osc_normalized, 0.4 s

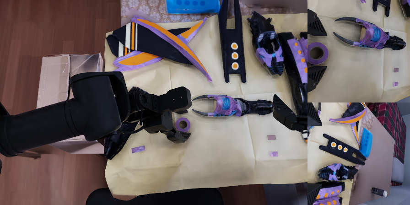R 377 -336 168, 79 23 -57, 28 -96 1, 108. L 326 -87 13, 5 -55 -83, -100 -9 0, 62. Camera 152 4 794, 29 0 -96, -1 -100 0

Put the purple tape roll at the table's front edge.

[0.000, 0.000, 0.000, 0.000, 0.000, 0.000, -1.00, -0.003, -0.004, 0.009, -0.002, -0.011, 0.002, 0.44]
